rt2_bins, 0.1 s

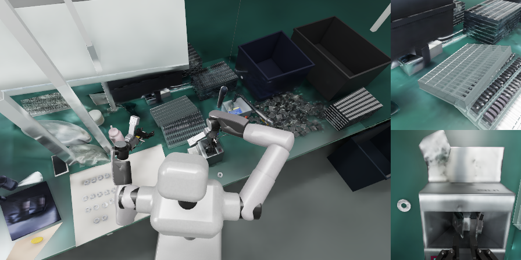R 396 -89 159, 1 0 -100, 90 44 1, 14. L 469 304 152, 79 -25 -56, -29 -96 2, 70. Camera -176 -31 1298, 51 3 -86, 8 -100 1

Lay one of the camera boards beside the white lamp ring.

0 128 129 123 128 128 128 218 128 128 128 128 128 128 0
